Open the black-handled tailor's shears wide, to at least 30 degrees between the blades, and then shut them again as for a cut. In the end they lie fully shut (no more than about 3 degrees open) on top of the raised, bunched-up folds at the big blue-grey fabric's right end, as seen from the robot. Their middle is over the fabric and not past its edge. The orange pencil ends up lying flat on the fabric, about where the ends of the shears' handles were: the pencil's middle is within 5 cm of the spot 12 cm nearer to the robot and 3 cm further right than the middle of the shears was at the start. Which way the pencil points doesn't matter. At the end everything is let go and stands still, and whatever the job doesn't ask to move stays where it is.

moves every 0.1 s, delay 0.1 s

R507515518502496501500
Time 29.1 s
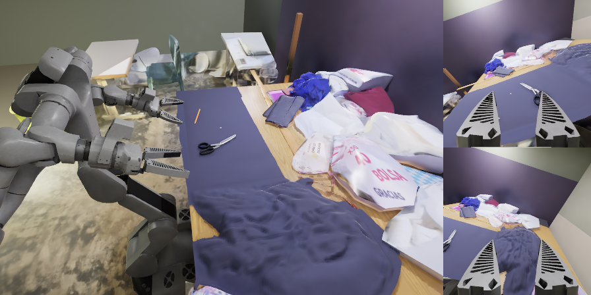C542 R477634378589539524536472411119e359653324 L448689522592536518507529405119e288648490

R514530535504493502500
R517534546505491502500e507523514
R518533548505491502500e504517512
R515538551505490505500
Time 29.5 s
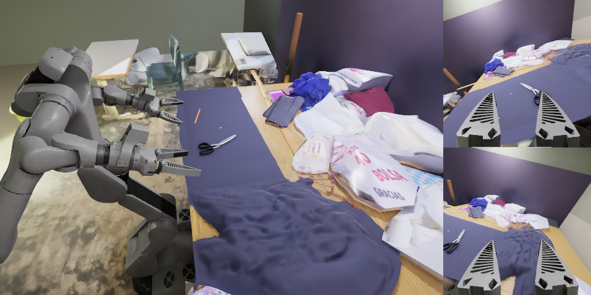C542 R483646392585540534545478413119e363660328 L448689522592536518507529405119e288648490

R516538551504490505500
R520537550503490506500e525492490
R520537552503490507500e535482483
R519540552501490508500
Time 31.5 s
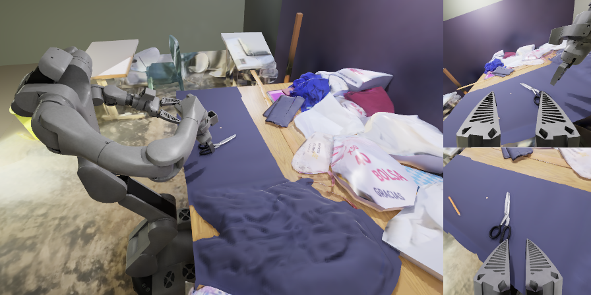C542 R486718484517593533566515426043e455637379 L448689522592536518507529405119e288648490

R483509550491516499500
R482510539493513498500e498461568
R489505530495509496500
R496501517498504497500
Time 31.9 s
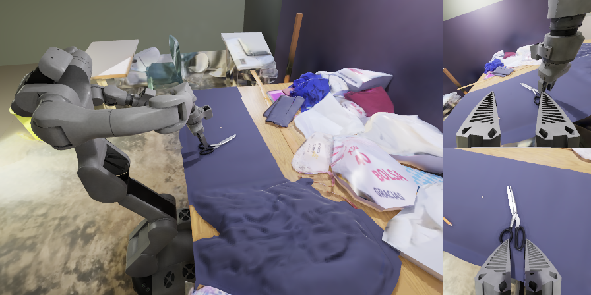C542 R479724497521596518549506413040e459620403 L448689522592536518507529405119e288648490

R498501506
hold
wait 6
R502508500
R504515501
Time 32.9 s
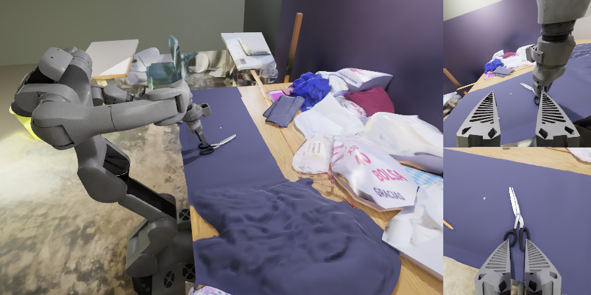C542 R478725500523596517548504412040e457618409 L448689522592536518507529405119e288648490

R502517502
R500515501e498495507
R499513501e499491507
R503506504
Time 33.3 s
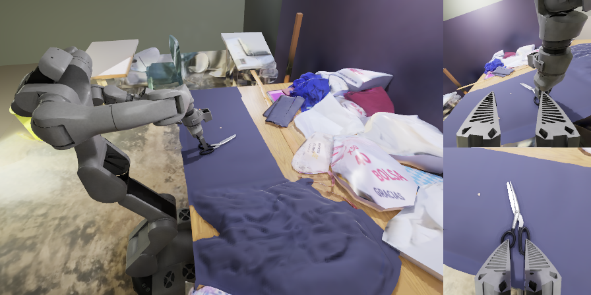C542 R479731500523596516548504412040e456620410 L448689522592536518507529405119e288648490

R501508503
R500510502
R500509502500499500517
R500506501500499500517
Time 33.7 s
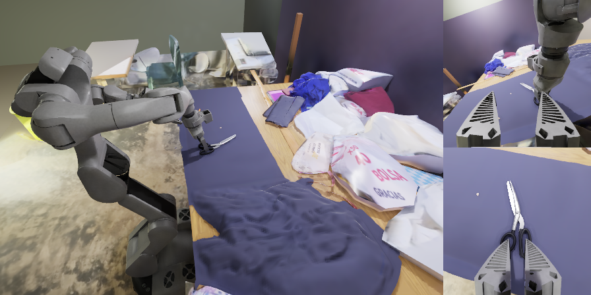C542 R480734501523596517547504412044e456619412 L448689522592536518507529405119e288648490

R499504500500499501527
R498503500500499501519e500496502
R498503500500500500527e500496503
R500500501500500500519
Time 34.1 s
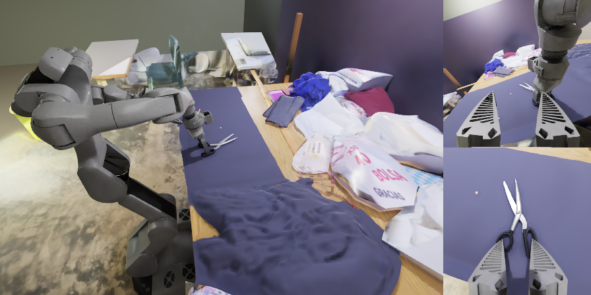C542 R480735501523596517548504412076e456619412 L448689522592536518507529405119e288648490

R499501501500500500528
R499502501500500501519
R499501501500500500511
R498501501
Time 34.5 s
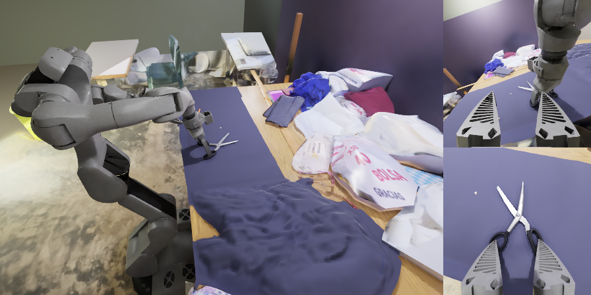C542 R480736500523596516548504412106e456619413 L448689522592536518507529405119e288648490

R498500502
hold
hold
hold
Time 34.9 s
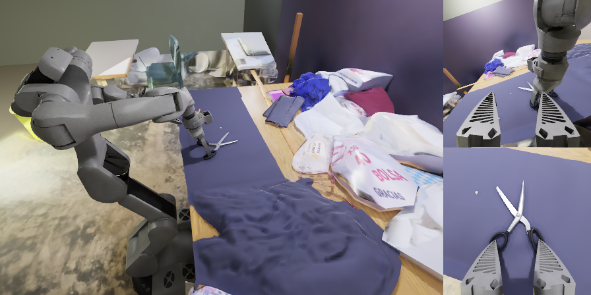C542 R480736501523596517548504412107e456619413 L448689522592536518507529405119e288648490

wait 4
R500499499500500500487
R500497499500500500487
R500498499500500500460
R500498499500500500460
R499499500500500501460
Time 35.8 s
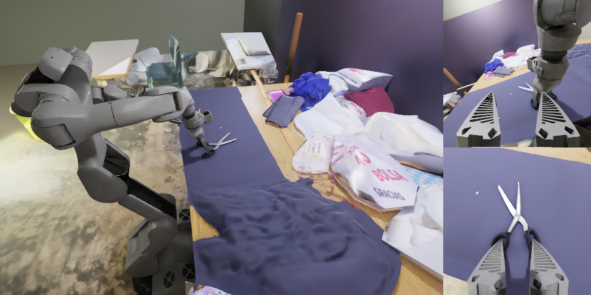C542 R480735501523596517548504412063e456619413 L448689522592536518507529405119e288648490

R500499500500500500460
R500499500500500500460
R500499501500500500479
R501499500500500500479
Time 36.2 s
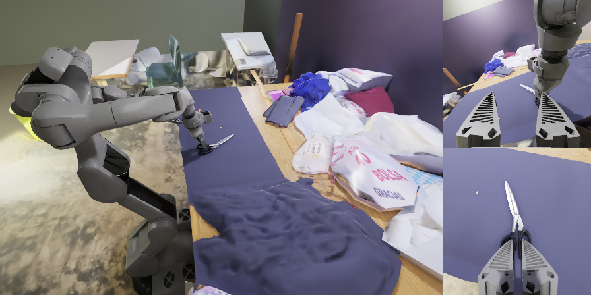C542 R479735501523596517548504412022e456618413 L448689522592536518507529405119e288648490

R500500500500500500479
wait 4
R502486497
R503472493
R514468473500502500490
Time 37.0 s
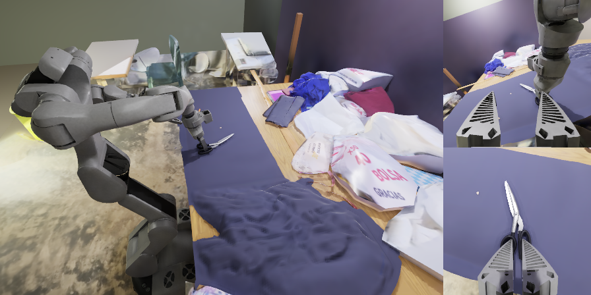C542 R479732500522596517548504412022e457617410 L448689522592536518507529405119e288648490

R524471453500504500490
R530475441500506499490
R532479437500507499490
R532480437501507499490
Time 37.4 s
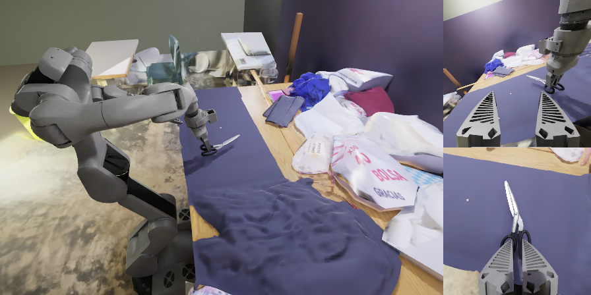C542 R487722482523596515544504410022e460607395 L448689522592536518507529405119e288648490

R533480437501507499490
R531482436500506500490
R530483437500506499490
R530486436500506499490
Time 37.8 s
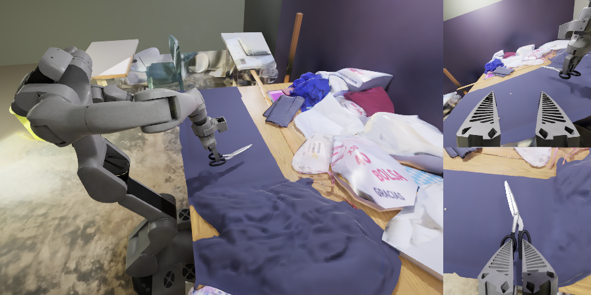C542 R498715458525596514537504407022e459600374 L448689522592536518507529405119e288648490

R530488436500506500490
R530491436501507500490
R530492436501507499490
R529495435500507500490
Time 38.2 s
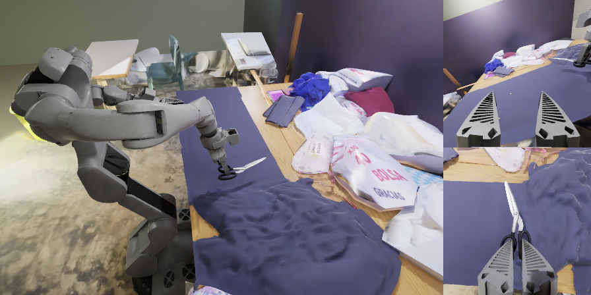C542 R509711433526596512530504405022e453597357 L448689522592536518507529405119e288648490

R529497435500507500490
R529499435501506500490e482511471
R528500435501506500490e483515474
R527502436501507500490
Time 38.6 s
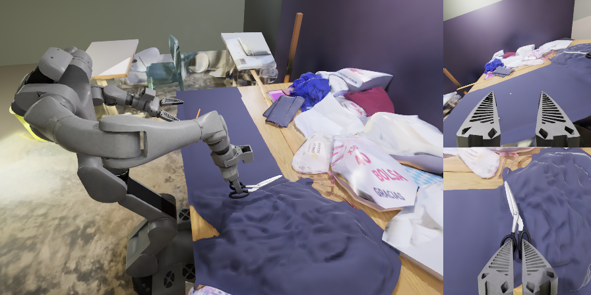C542 R521710408528596510522504403022e447599345 L448689522592536518507529405119e288648490

R526504437500507500490
R525506439500507500490
R522509440500506501490e494518492
R515516456500504501490e497520496
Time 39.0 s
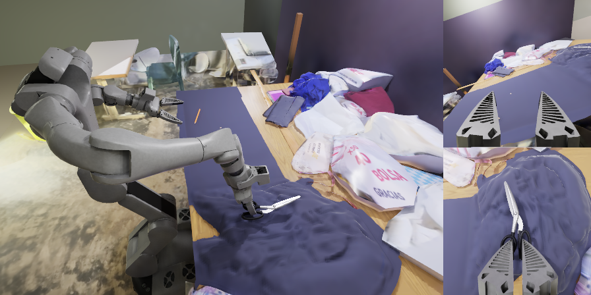C542 R533710384530595508514504401022e443603339 L448689522592536518507529405119e288648490

R506525471
R500521488
R500512497
R500507502
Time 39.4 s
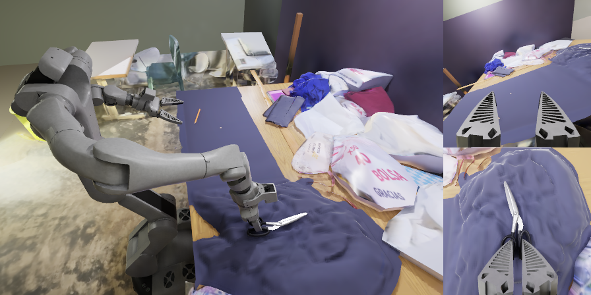C542 R536717373529596507511504401021e442609339 L448689522592536518507529405119e288648490

R501505501
R501504501
R501505501
R501504501
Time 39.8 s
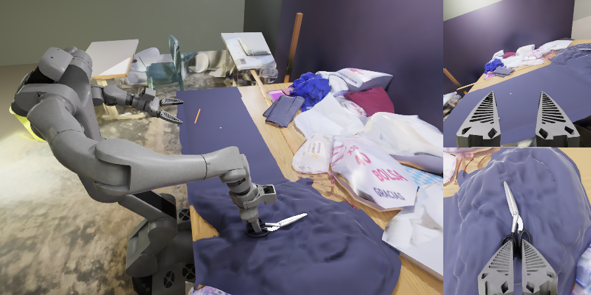C542 R536719374529595507511504401021e442609339 L448689522592536518507529405119e288648490

R500503501
R500502501
hold
R500502500
R500502500
R500502501
R500502501
R500502500500500500514
R500502500500500500511
R500502500500500500510
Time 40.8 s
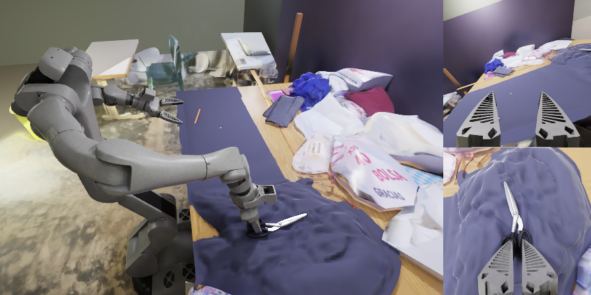C542 R536719374529595507511504401025e442610339 L448689522592536518507529405119e288648490

R499502501
R499502501
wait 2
R496490500
R493480499
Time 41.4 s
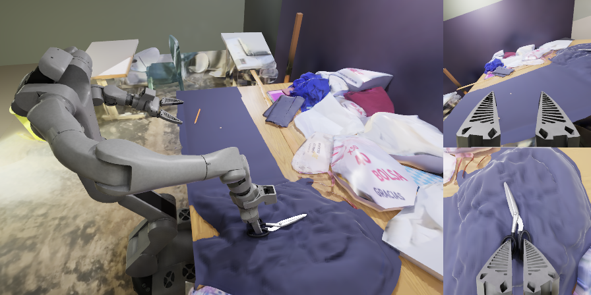C542 R536719374529595507512504401030e442609339 L448689522592536518507529405119e288648490

R491464498
R490455497
R492457498
R494463498e492496493
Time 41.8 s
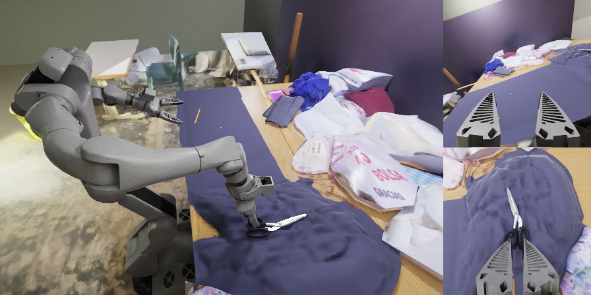C542 R532707374529596507512504401030e439605336 L448689522592536518507529405119e288648490

R497479498e496501496
R496495498
R497501499
R498500499
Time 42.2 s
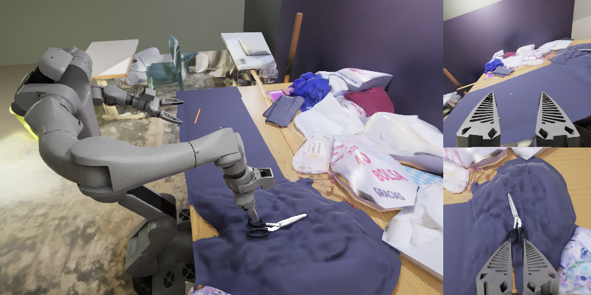C542 R532699374530595507512504401030e438604335 L448689522592536518507529405119e288648490

R498500499
R498500499
hold
hold
hold
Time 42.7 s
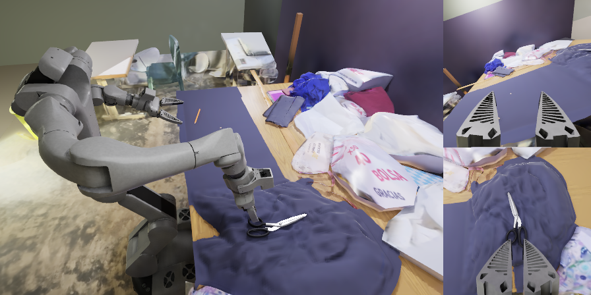C542 R531700373529595507511504401030e438604334 L448689522592536518507529405119e289650492

hold
L515514501504506504500
L531527502507512508500
L544533507511517512500
L549533511514520515500
L545528516516519517500
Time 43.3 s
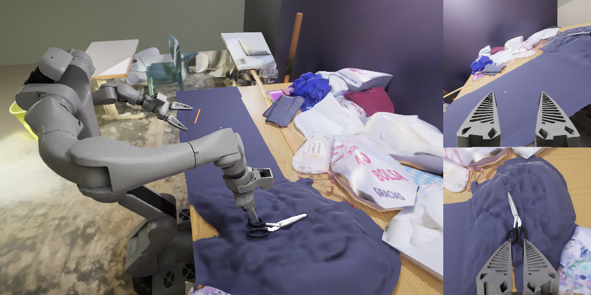C542 R531699373529595507511504401030e438604334 L459703523587549505484537409119e304664511

L539521520517518518500
L530516523518518520500
L525512528519516521500
L519506532519514521493
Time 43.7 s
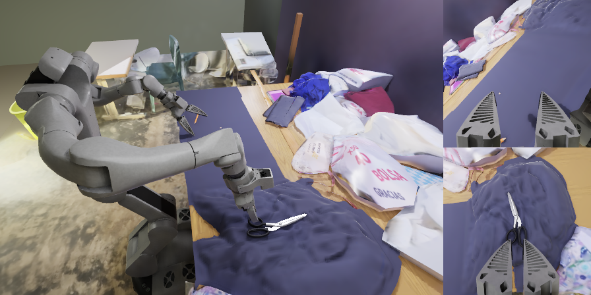C542 R531699373529595507511504401030e438604334 L470715527569572496449544426119e336664547

L516500537519513520493
L513495536517512518488
L512491536516510516492
L511487531514508512491e548447513
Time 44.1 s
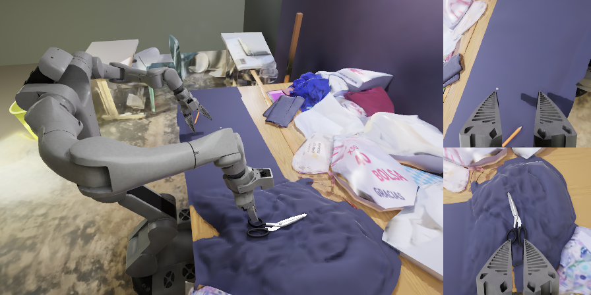C542 R531699373529595507511504401030e438604334 L471721536542591502423537448105e366642565

L514482529512506508495e539452508
L512481525510505506493
L512482520508504505500
L509485517507504505494
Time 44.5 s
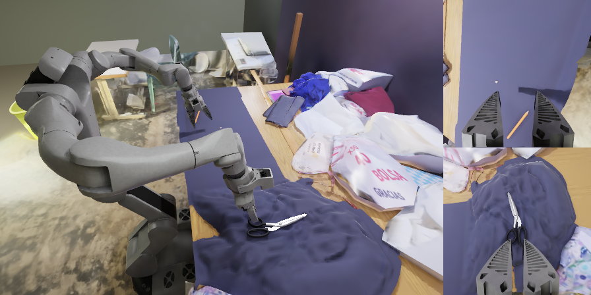C542 R531699373529595507511504401030e438604334 L470722544527596512413529461095e381626568

L510484516507504505500
L510484516507505505493
L512482515507505504495
L509483515507505505492
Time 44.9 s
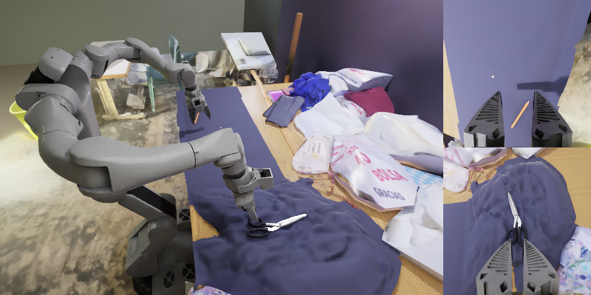C542 R531699373529595507511504401030e438604334 L468721550516597520407521470087e391615567

L508484516508506506495
L506483521510508509488
L503484523512510511490
L502480531515513511478
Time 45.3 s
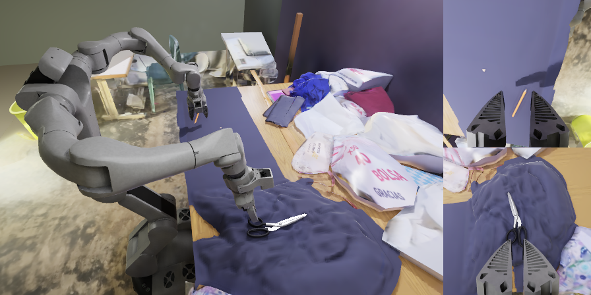C542 R531699373529595507511504401030e438604334 L464721557502595530402509480072e402603563

L495483536517516513483
L493489536514517507483
L493496534509517501492
L493505521502513496500e480488510
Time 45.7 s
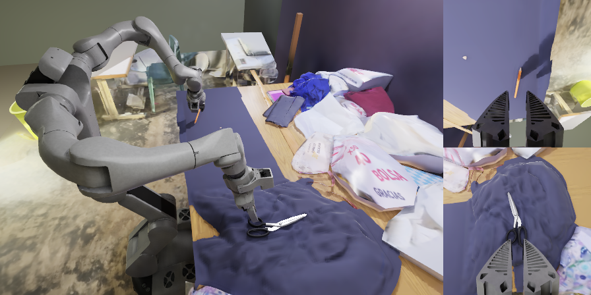C542 R531699373529595507511504401030e438604334 L460718572498587550400496502045e409592557

L497507511498508493500e479488510
L507498503498504494500
L504497500
L502498500
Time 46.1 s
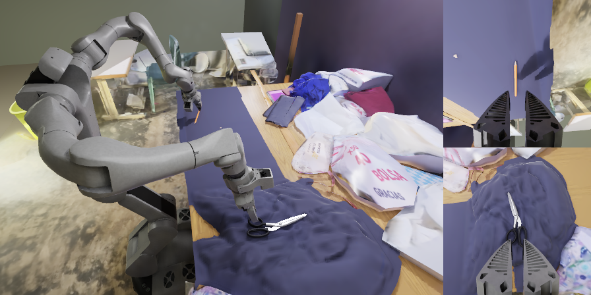C542 R531699373529595507511504401030e438604334 L458720577507587549401502512043e402589560

hold
hold
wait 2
L502511503
L504522506
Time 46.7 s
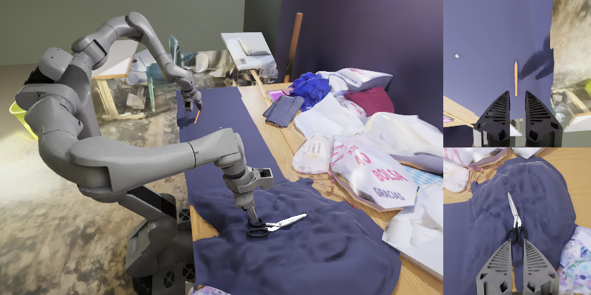C542 R531699373529595507511504401030e438604334 L459720577508587549401502512043e402590560

L501528506500500500494
L498528504500500501494
L496521502e513507493
L497514500e512502493
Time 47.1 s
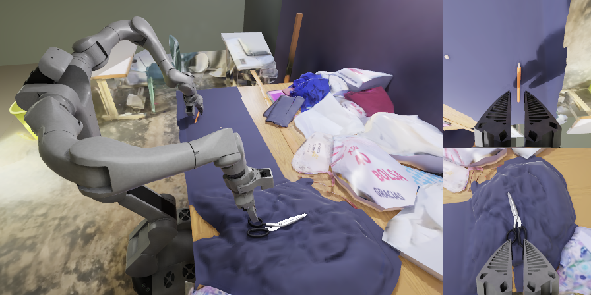C542 R531699373529595507511504401030e438604334 L460729579509587549401503513037e405594560

L501506500
L500504500
L498504500500500500493
L499503500500500500493
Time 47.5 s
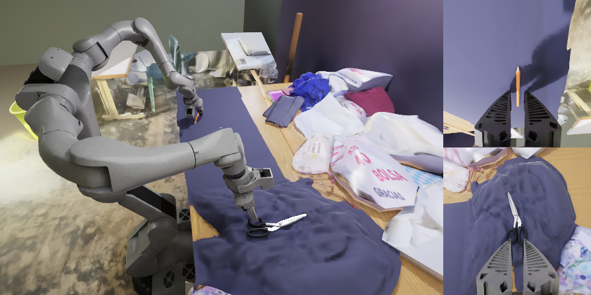C542 R531699373529595507512504401030e438604334 L460732579509587549401502513035e408595558

L498503500500499500489
L498502501500499500493
L499501501500499500480
L499501500500500500484e504499497
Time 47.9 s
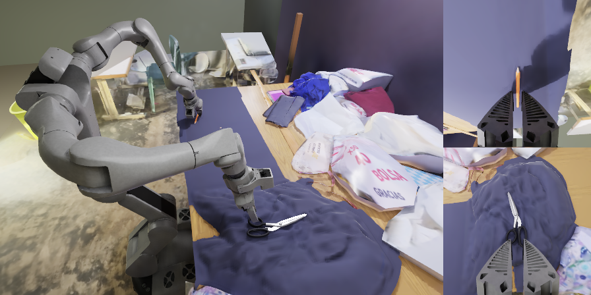C542 R531699373529595507512504401030e438604334 L460733579509587549401503513016e408595558

L499501500500500500495
hold
hold
hold
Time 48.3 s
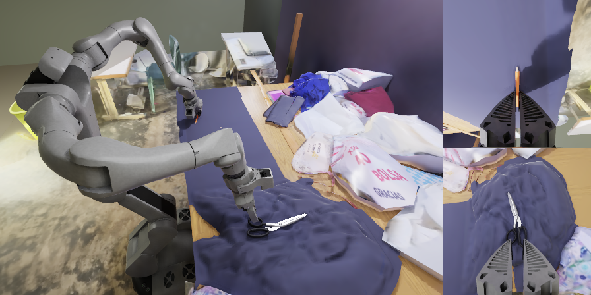C542 R531699373529595507512504401030e438604334 L460733579509587549401503513007e408594558

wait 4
L500487495500501500500
L501474489500503500500
L509475468500515499500
L512482449500526499500
L512489436500532499500
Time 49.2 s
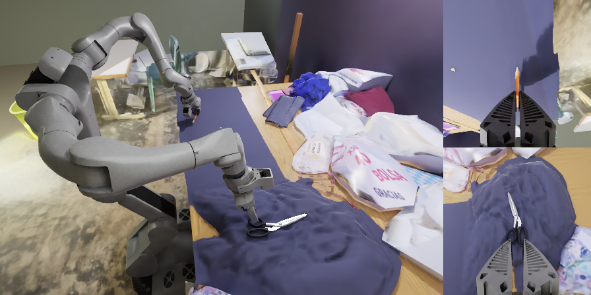C542 R531699373529595507512504401030e438604334 L459726571514587548403502526007e407589557

L513490434500533499500
L511493433500533500500
L510494434500533500500e509493490
L509497434500533500500e509497491
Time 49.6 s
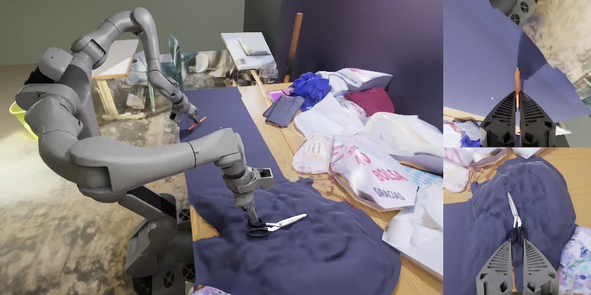C542 R531699373529595507512504401030e438604334 L464723546534587537424502565007e411584552

L505501436500532501500
L505504436500533501500
L506504436500533500500
L506505438500532500500e512501488
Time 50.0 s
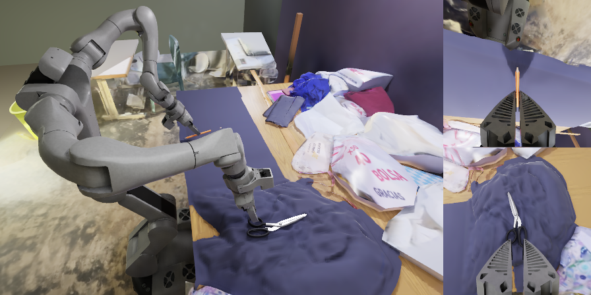C542 R531699373529595507512504401030e438604334 L467724520547587518461502592007e416582547

L505507441501530500500e510504491
L502515459501519501500
L500522474500510501500
L499519487500504500500
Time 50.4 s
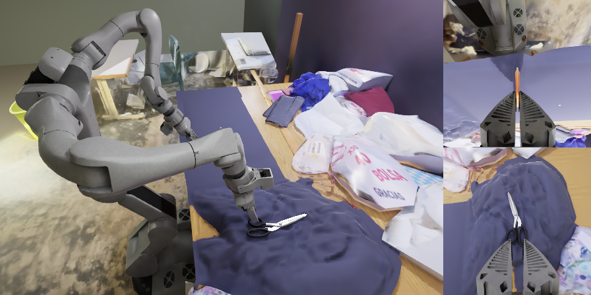C542 R531699373529595507512504401030e438604334 L470727501550587502492502600007e421584543

L499513494e501519506
L501507497e496515511
L498508500
L499504500
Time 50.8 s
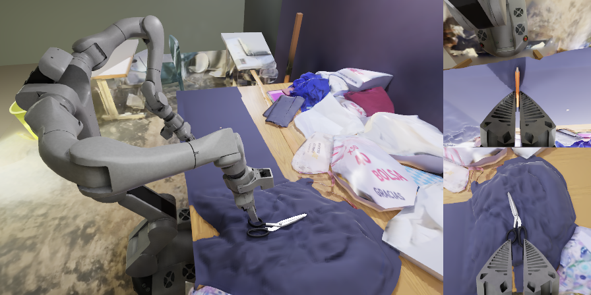C542 R531699373529595507512504401030e438604334 L469732498550587501494502600007e423590543

hold
hold
hold
hold
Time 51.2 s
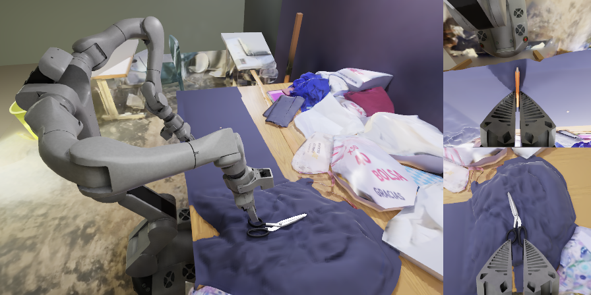C542 R531699373529595507512504401030e438604334 L469732498550587501494502600007e423591544

hold
hold
L501500499500501500515
L501500499500501500515
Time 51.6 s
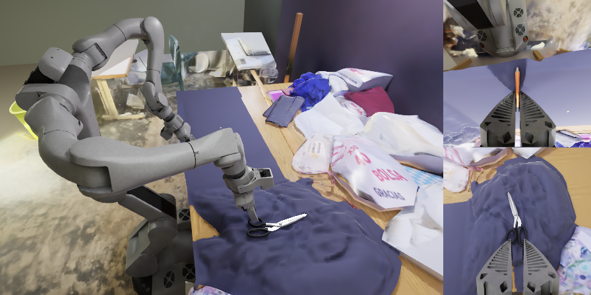C542 R531699373529595507512504401030e438604334 L469733498550587501495502600009e423591544

L501499499500500500511
hold
hold
hold
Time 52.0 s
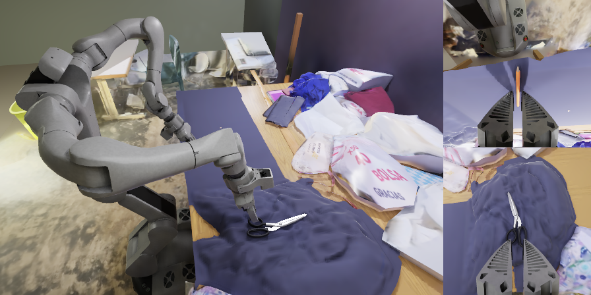C542 R531699373529595507512504401030e438604334 L470732498550587501495502600021e422591544

hold
L498489500500500500513
L497477500500500500513
L490463501500500500518
L485453500500500500512e463471525
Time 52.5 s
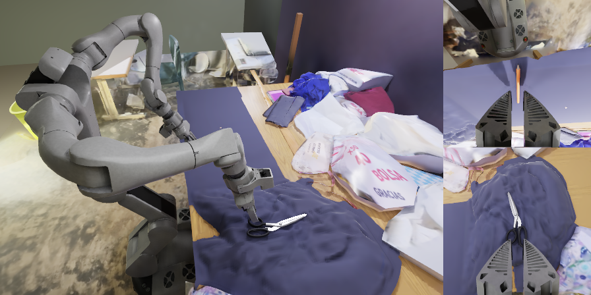C542 R531699373529595507512504401030e438604334 L468727498550587501495502600034e419586545

L487455499500500499512e460477527
L491462499499500499507
L496478500
L501490500
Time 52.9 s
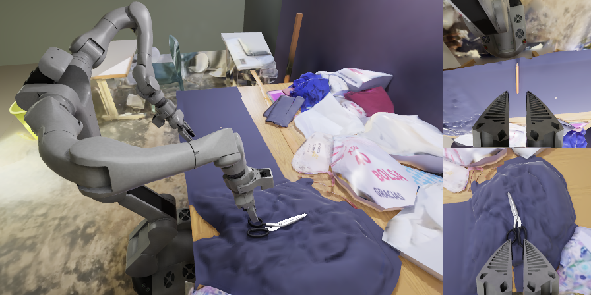C542 R531699373529595507512504401030e438604334 L462712498549587501495502600048e408578552

hold
hold
hold
hold
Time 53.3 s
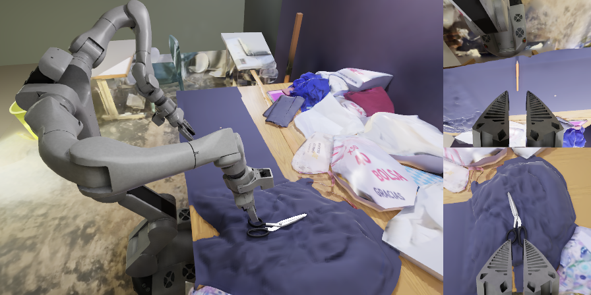C542 R531699373529595507512504401030e438604334 L463710498550587501495502600048e406576553

hold
hold
hold
hold
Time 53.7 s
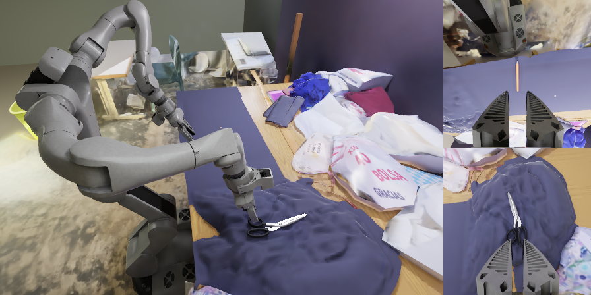C542 R531699373529595507512504401030e438604334 L463711498550587501495502600048e406576553

hold
hold
hold
hold
